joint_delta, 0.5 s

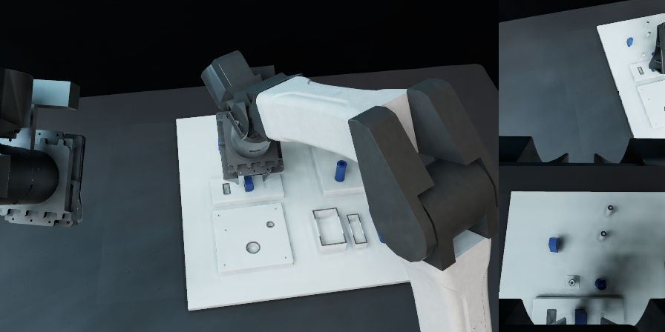R joints 25 118 87 -31 13 22, 430 -77 39, 51 -1 -86, -1 -100 0, 39. L joints -16 73 67 -46 0 0, 297 169 178, 59 -16 -79, -26 -97 0, 30. Camera -112 -3 708, 64 -9 -76, -15 -99 -2

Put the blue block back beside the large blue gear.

R505501484526509507501
